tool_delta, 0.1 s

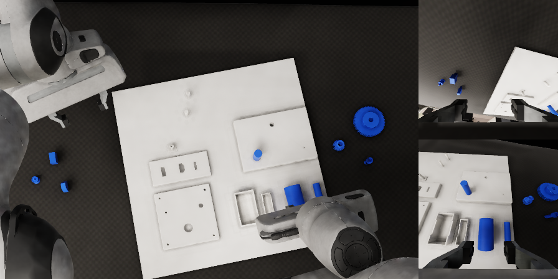R 178 1047 102, -8 94 32, 97 -1 25, 41. L -234 1015 275, 24 82 -52, 91 0 42, 62. Camera 1121, 0 98 21, 100 0 0

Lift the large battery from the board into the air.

R495496511500502502503 L500500500500500500501
